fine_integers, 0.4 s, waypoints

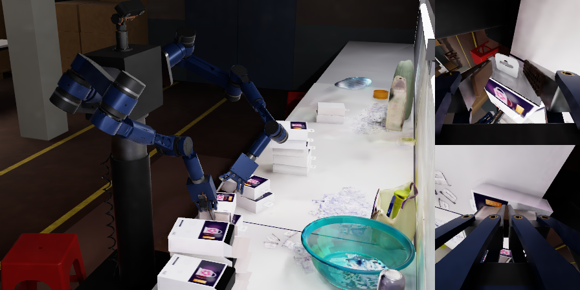R 371 -173 87, 14 36 -92, -96 -17 -21, 0. L 345 17 79, -47 -44 -77, 81 14 -57, 49. Camera 934 -1679 946, -32 88 -34, 94 34 0
37125,-17276,8710,-21458,17385,1621,0,34490,1677,7931,-16984,-22847,10223,4893

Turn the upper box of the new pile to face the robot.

37159,-17120,8799,-21441,17329,1625,0,34675,1156,8038,-17068,-22834,10227,4972
